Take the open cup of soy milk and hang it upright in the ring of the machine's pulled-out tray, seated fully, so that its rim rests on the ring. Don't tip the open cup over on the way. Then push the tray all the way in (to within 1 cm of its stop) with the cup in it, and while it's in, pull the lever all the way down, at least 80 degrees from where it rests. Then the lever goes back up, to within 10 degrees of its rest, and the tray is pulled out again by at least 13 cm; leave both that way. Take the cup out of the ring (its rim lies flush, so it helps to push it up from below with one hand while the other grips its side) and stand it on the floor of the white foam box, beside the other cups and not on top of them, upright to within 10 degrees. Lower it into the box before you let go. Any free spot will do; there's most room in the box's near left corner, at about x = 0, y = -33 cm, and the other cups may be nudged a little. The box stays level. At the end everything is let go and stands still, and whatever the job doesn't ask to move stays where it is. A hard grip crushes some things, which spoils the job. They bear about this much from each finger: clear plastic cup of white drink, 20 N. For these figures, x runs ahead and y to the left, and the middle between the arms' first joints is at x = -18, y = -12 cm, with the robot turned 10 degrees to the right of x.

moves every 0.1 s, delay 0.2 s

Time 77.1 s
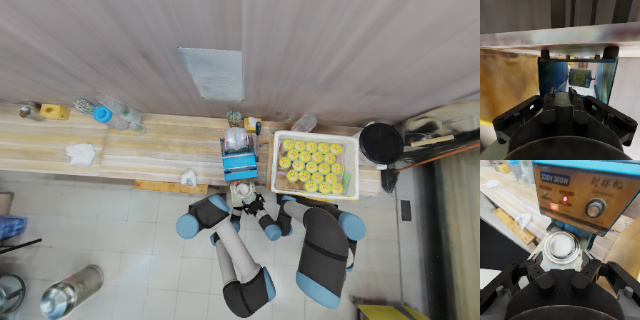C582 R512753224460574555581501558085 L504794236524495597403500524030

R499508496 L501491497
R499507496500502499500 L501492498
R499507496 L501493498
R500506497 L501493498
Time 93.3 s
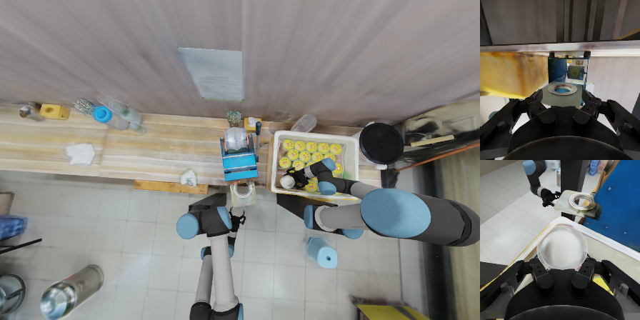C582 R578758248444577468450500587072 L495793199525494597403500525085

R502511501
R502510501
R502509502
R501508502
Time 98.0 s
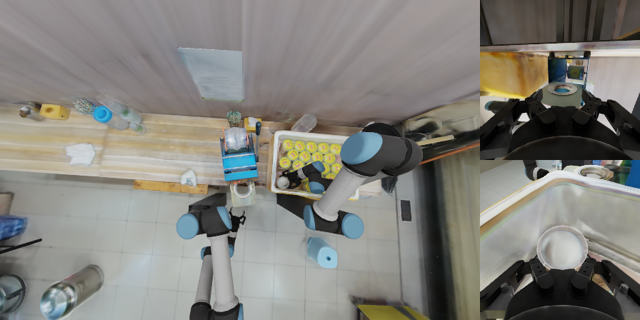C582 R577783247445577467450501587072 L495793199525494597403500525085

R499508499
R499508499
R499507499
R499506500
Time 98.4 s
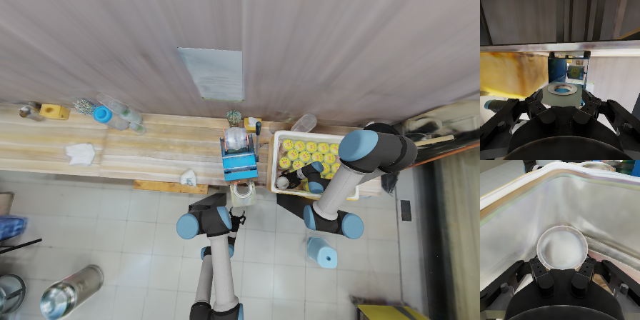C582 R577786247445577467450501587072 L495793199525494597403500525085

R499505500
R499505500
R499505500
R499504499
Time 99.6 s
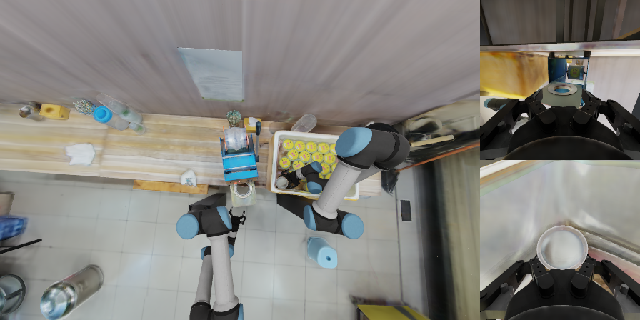C582 R577789247445577467450501587072 L495793199525494597403500525085

R499502499
hold
hold
hold
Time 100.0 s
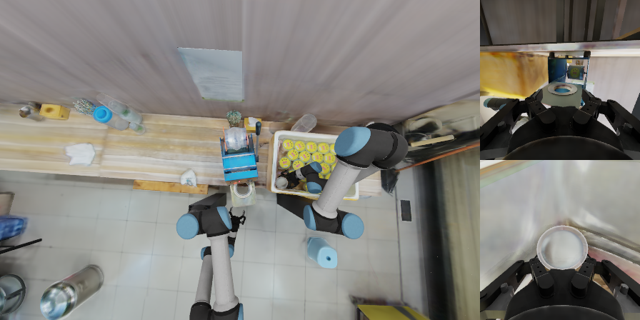C582 R577790247445577467450501587072 L495793199525494597403500525085

hold
R499500500500500500513
R499500500500500500513
R500500500500500500513
R500500500500500500513
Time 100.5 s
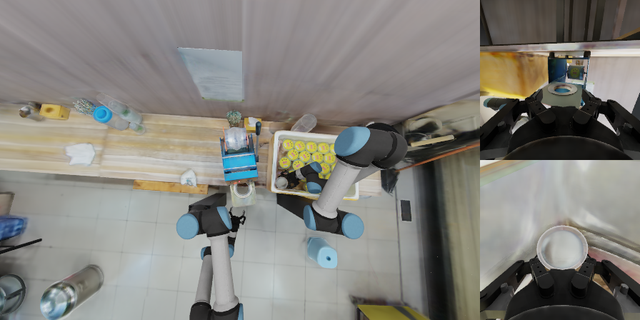C582 R577790247444576467450500587072 L495793199525494597403500525085

hold
hold
hold
hold
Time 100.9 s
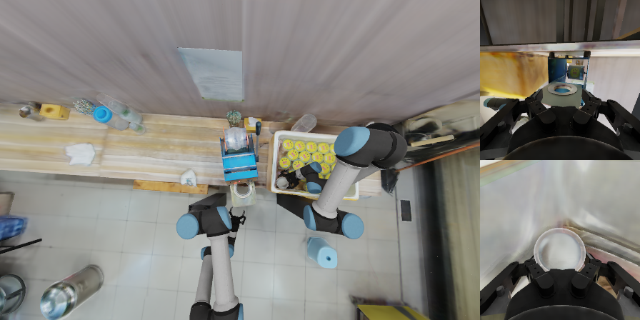C582 R577790247444577468450500587085 L495793199525494597403500525085

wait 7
R504501502502500498500
R507503504503500495500
R511504506506500491500
R514504507507500487500
R515504508509500484500
R516503508510500481500
R516498509512500480500
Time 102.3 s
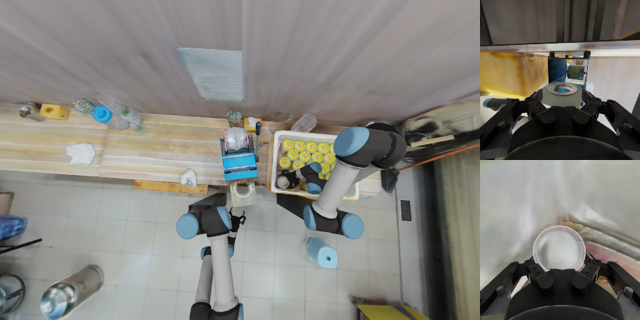C582 R579791248448580470450500587085 L495793199525494597403500525085

R516493509512500479500
R514487508510500483500
R511482507508500488500
R508478505505500492500
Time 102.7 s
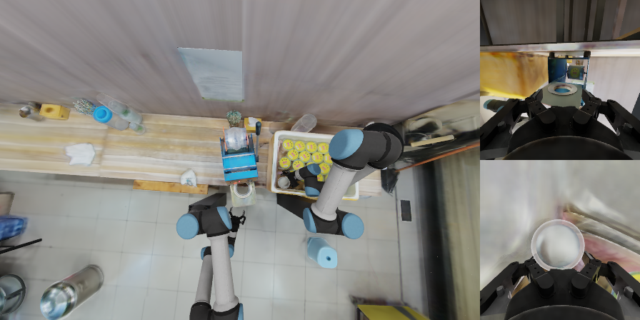C582 R583792250463590478450501586085 L495793199525494597403500525085

R507476504504500495500
R506475503503500496500
R505476502502500497500
R504476501
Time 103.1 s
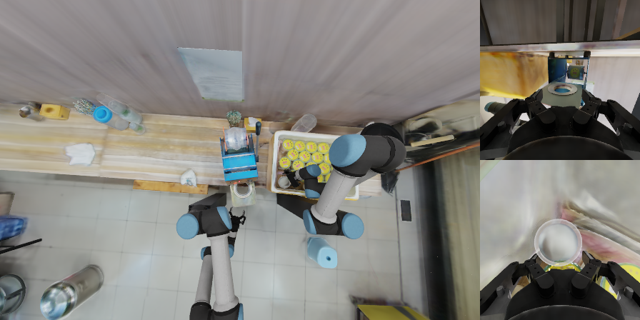C582 R586787252471594483450500587085 L495793199525494597403500525085

R503476501
R502475500
R502475500
R502474500
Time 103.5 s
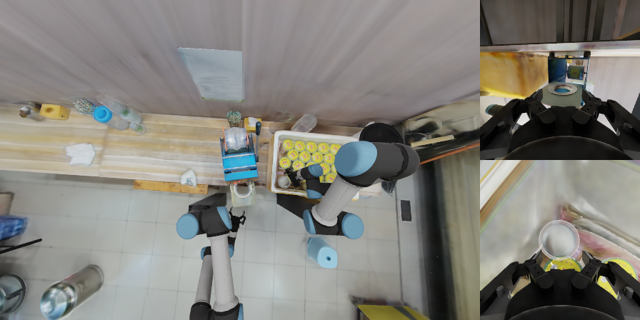C582 R587782253473595484450500587085 L495793199525494597403500525085

R502474500
R502476500
R502476500
R502476500
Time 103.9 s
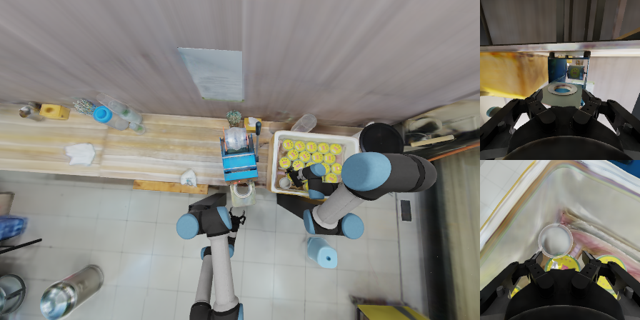C582 R587776253473595484450500587085 L495793199525494597403500525085

R502475500
R502475500
R502474500
R502474500
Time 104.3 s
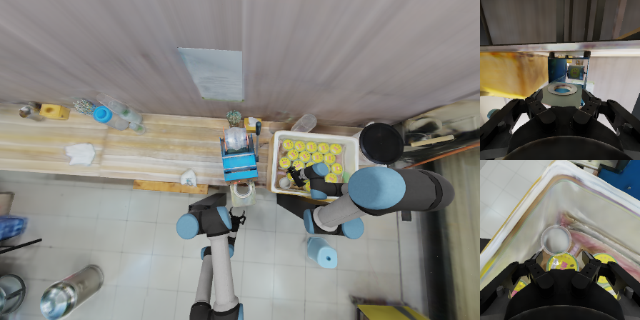C582 R588770253473595484450500587085 L495793199525494597403500525085

R501476500
R501482500
R501488500
R501493500
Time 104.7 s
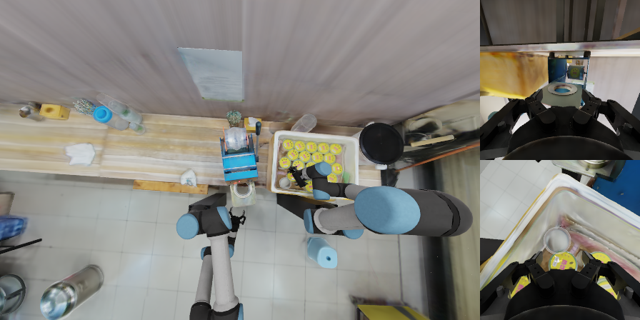C582 R588764253473595484450500587085 L495793199525494597403500525085

R500496501
R500498501
hold
hold
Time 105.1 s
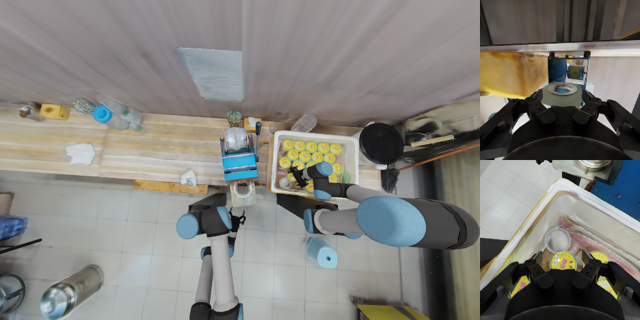C582 R589762253473595484450500587085 L495793199525494597403500525085

hold
hold
hold
hold
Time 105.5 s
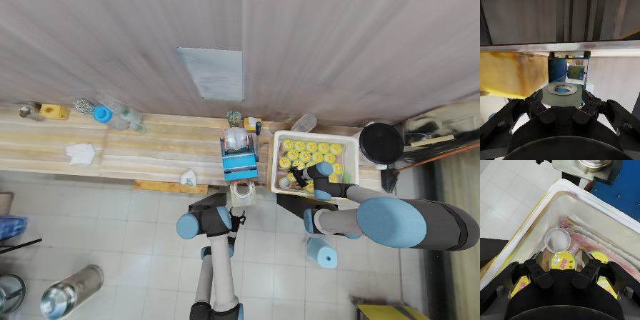C582 R589762253473595484450500587085 L495793199525494597403500525085

hold
hold
hold
hold
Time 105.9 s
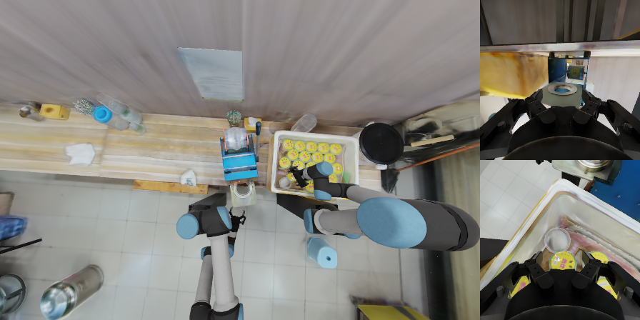C582 R589762253473595484450500587085 L495793199525494597403500525085

hold
hold
hold
hold
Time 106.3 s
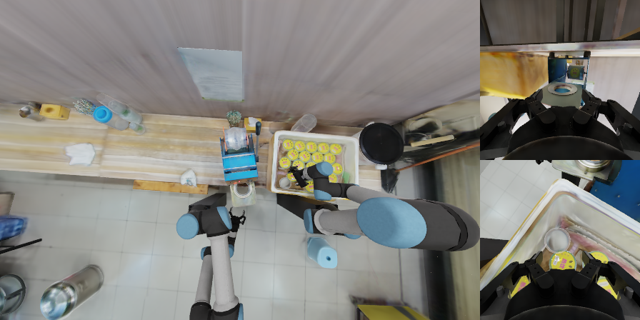C582 R589762253473595484450500587085 L495793199525494597403500525085

done
